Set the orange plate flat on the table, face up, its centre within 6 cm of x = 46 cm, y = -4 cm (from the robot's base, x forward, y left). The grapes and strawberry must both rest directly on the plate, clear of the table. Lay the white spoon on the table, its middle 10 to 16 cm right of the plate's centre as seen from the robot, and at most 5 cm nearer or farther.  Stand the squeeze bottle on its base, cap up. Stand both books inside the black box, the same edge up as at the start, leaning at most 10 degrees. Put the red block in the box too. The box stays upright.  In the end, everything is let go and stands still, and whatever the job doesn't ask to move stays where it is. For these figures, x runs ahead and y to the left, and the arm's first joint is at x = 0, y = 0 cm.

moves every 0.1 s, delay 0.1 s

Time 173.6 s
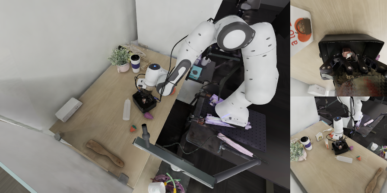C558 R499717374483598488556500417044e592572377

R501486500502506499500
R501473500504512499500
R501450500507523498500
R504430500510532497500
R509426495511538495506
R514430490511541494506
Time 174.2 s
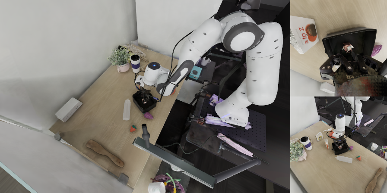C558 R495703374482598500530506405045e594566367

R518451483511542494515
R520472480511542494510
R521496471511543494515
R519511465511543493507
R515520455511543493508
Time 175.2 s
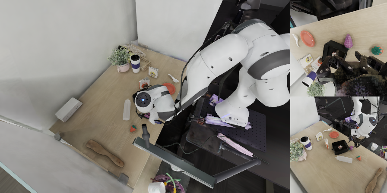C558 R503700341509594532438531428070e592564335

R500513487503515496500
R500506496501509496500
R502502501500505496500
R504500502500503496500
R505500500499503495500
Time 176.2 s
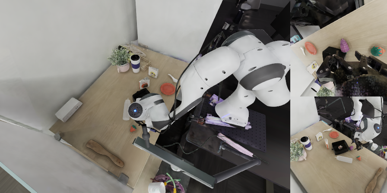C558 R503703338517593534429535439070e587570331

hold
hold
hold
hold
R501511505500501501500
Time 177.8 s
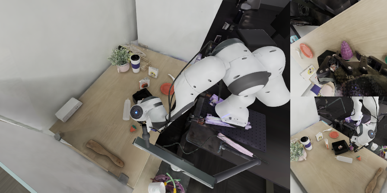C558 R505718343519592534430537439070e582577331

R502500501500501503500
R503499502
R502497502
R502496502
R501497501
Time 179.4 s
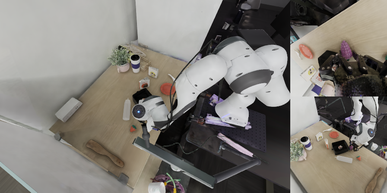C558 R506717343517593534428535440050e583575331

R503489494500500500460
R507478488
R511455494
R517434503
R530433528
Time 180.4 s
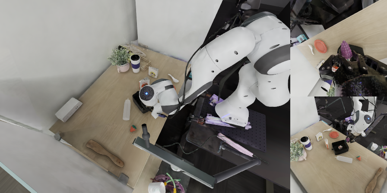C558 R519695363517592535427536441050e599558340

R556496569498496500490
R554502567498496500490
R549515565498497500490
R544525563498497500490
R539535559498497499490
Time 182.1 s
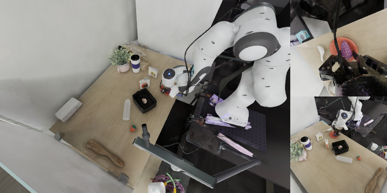C558 R549716403516593533430534437049e596560355

R496500505
R498500503
hold
hold
hold
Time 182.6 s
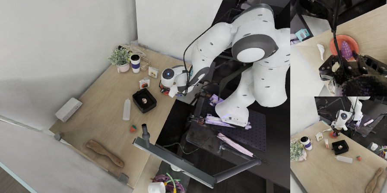C558 R548717405516593534430535437049e595561354

hold
R501500500500500500514
R501500500500500500514
R501500500500500500514
R501500499500500500508
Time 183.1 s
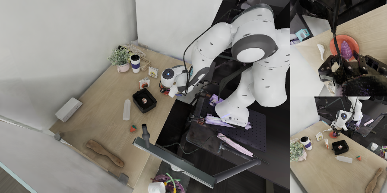C558 R548717405516593534430535438063e595561354

hold
hold
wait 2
R498486493497493499500
R495472489495486499500
R484456487491473498500
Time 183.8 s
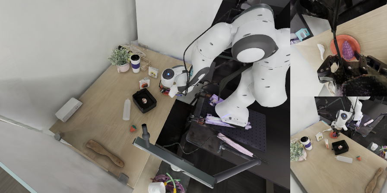C558 R546716404515593534433535434064e597559355

R476443488488464497500
R467441498486459496500
R461444506485457495500
R452454514486455495500
R444463518486454495500
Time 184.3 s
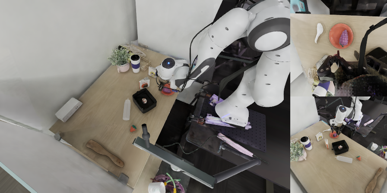C558 R534700402503597525469525408064e605554359

R438471521486453495500
R433477523485453494500
R431484524485456495494
R431489523485458495494
R442495519487467496500
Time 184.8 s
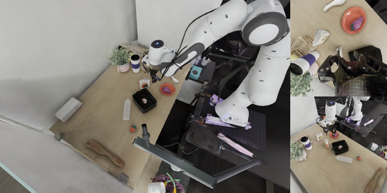C558 R510688411499599510530510405057e604557368

R452498514489474497500
R468500507491484499500
R480499501493490499500
R489498498494495500500
R493495497495497500500
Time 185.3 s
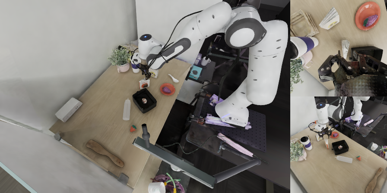C558 R499689415500600504548504413057e597565375

R496494497495497500500
R497494497495498500500
R497495499496498500500
R498497500
hold
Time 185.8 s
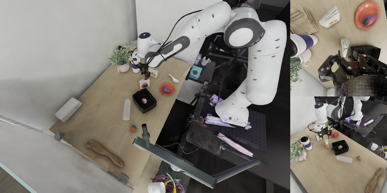C558 R498687415500600500550500414057e597566376

hold
R500502499
hold
hold
hold
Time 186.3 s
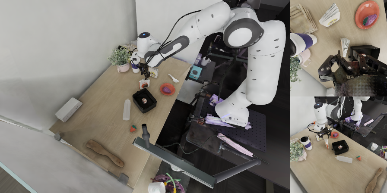C558 R498688414500600499551499414057e597567377

hold
R499510500501503500500
R497521500501505500500
R497531501501505500500
R496538502501504501500
R496536502502503502500
R498532502502503502500
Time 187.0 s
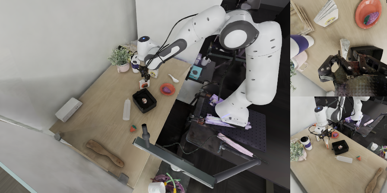C558 R499697413501600498549497413057e595570378

R498520503503502501500
R498510503503502501500
R497503504503502501500
R496500504504502502500
R497500504504502502500
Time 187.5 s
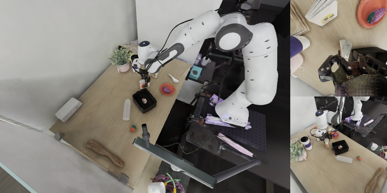C558 R499702413501600497549497413057e593573379

R497501503504502501500
R499501502503502501500
hold
R502501501
R504501501
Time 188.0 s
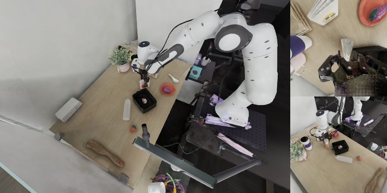C558 R497702414500600500547500412057e592573379

R504501501
R503500500
R502499499
R501498499
R501498499
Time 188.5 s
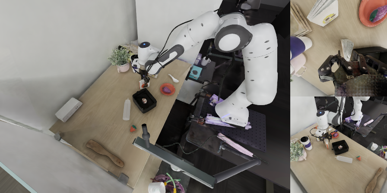C558 R498703414500600500547500412057e592573379

R501498499
R501498499500499500460
R501497499500499500460
R501497499500500500460
R501498499500500500460
R501499499499500500466
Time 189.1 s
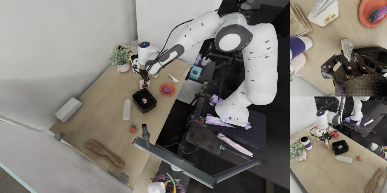C558 R498702414500600500547500412029e592572378

R500500499499500500476
R500500499499500500485
R500500500499500500486
R500485499499500500486
R500470499
R499445490499498499490
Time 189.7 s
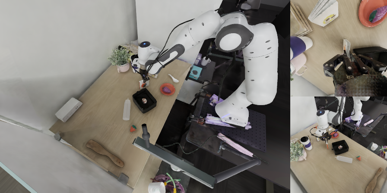C558 R498700414499600501547501412014e594570377

R499425481499497499490
R496427458499495499490
R494438439499493499490
R495470426499494498490
R495498422498495498490
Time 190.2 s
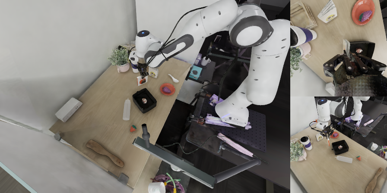C558 R494677401498600501553502415014e599562371

R497513437498497498490
R497518456499498498490
R496512480
R495506495
R494503502
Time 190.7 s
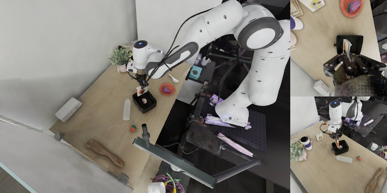C558 R495680382501600500556499417014e599560365

R493503504
R494503504
R494503504
R494503503
R495502502
R495501501
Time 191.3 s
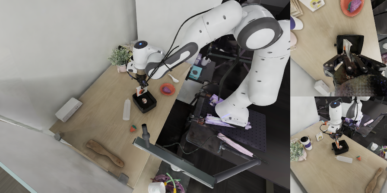C558 R494681383500600500556500417014e599560365

R496500501
R496499501
R497499500
hold
hold
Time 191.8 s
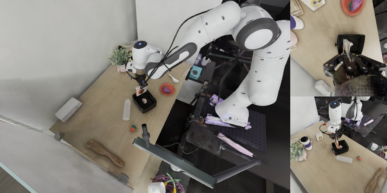C558 R493681383500600500556500417014e598561365

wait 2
R502500500
R502500500
R502500500
R502500500
hold
R500510500
R498520501
R497534501
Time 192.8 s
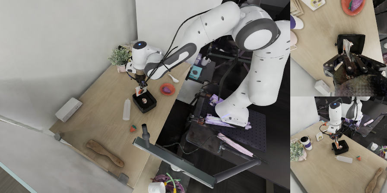C558 R493683383501600500556500417014e597562366

R495543501
R493544501
R493540500
R494530500
R496520500500500503490
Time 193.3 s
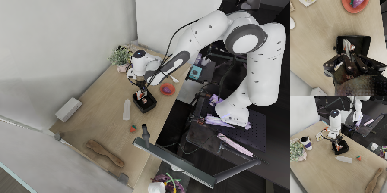C558 R494696383503600500556498417014e592567367

R496510500500500503490
R495503500500500503490
R495502500500500503490
R496502500
R496502500
R496502500
R497502500
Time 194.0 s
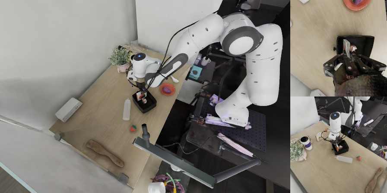C558 R493700383501600500556499417014e591569368

R499502499
hold
R502502499
R502502499
R502502499
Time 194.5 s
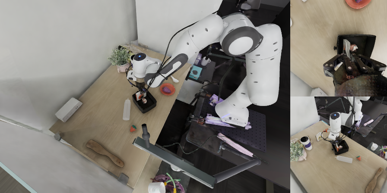C558 R492700383500600500556500417014e591569368

R503502499
R503502499
R503502499
R503502499
R503501499500500500524
R503501499500500500524
R503501499500500499523
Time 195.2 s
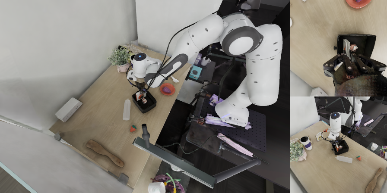C558 R492700383500600500556500417019e591569368

R501499500500500499514
R498496502500500500505
R498495502
R498495502
R498495502
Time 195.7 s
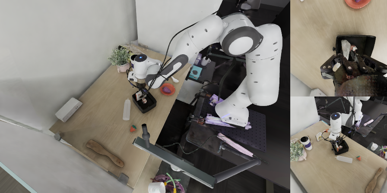C558 R493701383500600500556500417038e591569368

R498495502
R499496501
R500498501
hold
R502500500
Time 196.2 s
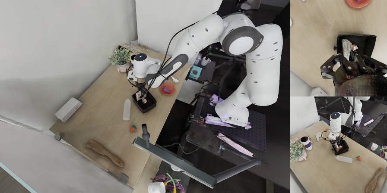C558 R492700383499600500556501417038e591569368

R502500499
R502500499
hold
hold
hold
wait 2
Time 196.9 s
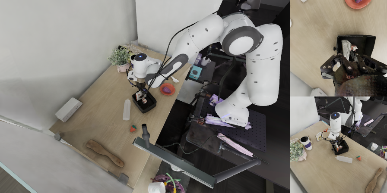C558 R493700383500600500556500417038e592568368

R500485499
R500471499
R498451489500497500508
R496437479499495500508
R493455458499489500521
R491479442499485500515
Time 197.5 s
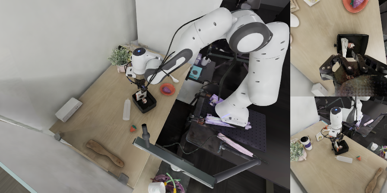C558 R491684379500600501559501420049e594564365

R489508428499482500518
R488527421499481500509
R486537420500481500509
R483540421500482501500
R477540422500482502500
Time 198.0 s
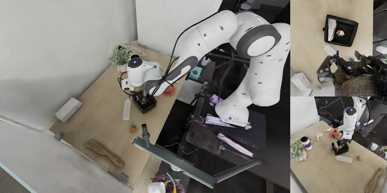C558 R489688350502600500576499435070e592564357

R473539423499483503500
R472537428499485503500
R472536432499486503500
R475530447499490503500
R478525460499492503500
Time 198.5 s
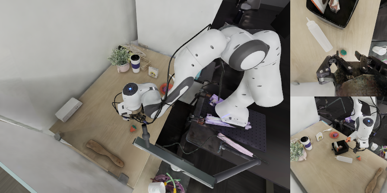C558 R485698325502600501587498450070e584572350

R482518478499496502500
R485512490500498502500
R488509497
R490507498
R493507498
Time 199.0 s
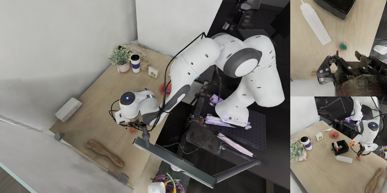C558 R482701317501600500589499454070e581577347

R494507498
R495507498
R496506497
R497503498
R498501499
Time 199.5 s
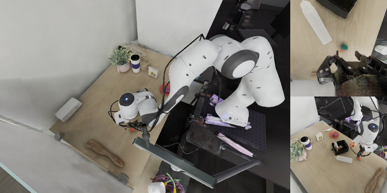C558 R480703317501600500589499455070e580579347

hold
hold
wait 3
R497511502
R494523503
R494534503
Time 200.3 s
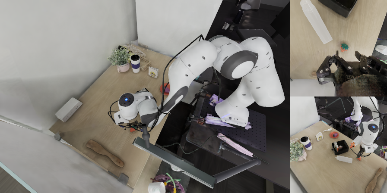C558 R479704317500600500589500455070e578581347

R495541501
R498539500
R500534499
R499521499
R498510499
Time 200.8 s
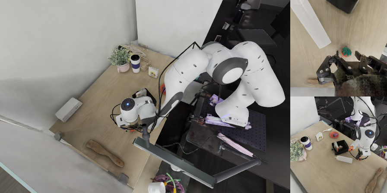C558 R480717318501600500590499456070e575586347

R496503499
R496500500
R497500500
hold
hold
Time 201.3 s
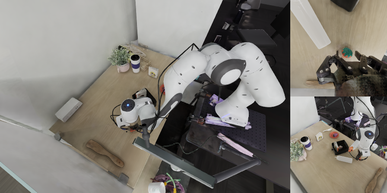C558 R479718318500600500590500455070e575588347

hold
hold
hold
hold
hold
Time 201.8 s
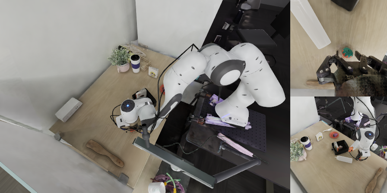C558 R479719318500600500589500455070e575588347

hold
R501499500500500500460
R501499500500500500460
R501499500500500500460
R501499500500500500460
R501499500500500500460
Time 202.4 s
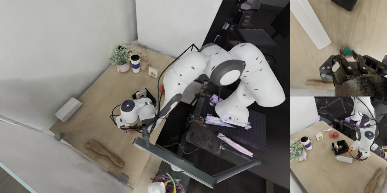C558 R479718318500600500589500455040e575588347

R502499500500500500460
R502485501500500500460
R502470501500500500460
R507447515500502500490
R515429528500504499490
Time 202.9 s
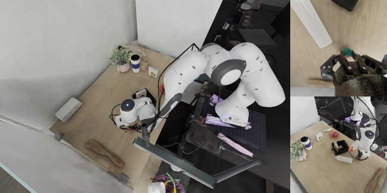C558 R477714318498600501589502455040e577585348

R527427548499507498490
R538432562498509497490
R550447572498510497490
R558460574497510497490
R566474571497509497490
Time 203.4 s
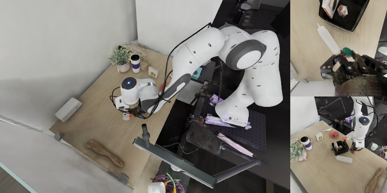C558 R481693339498600503583503445040e586571354

R570482568497508498490
R573491564497508499490
R575496561497508500490
R577501560498508501490
R577503558498508502490
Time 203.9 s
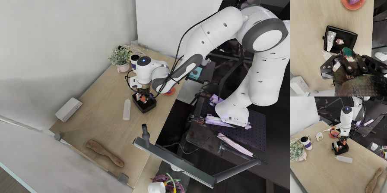C558 R502690367501600501575500434040e600558362

R578506556498508502490
R578507555499507502490
R577509554499507502490
R576510553499507502490
R573512554499507502490
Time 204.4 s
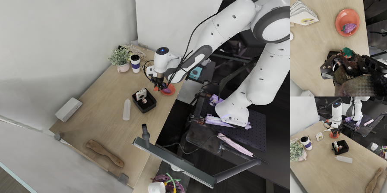C558 R530695394502600501565500424040e612552366

R570514555499508502490
R565520551499508502490
R561525547499508502490
R541530528499506502490
R523536511499503502490
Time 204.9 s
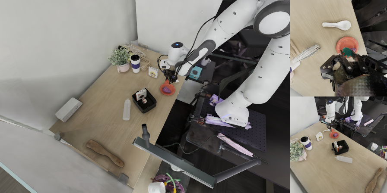C558 R551702414502600501556500417040e616551372

R507538498
R501538494
R501532494
R503526497
R502516499
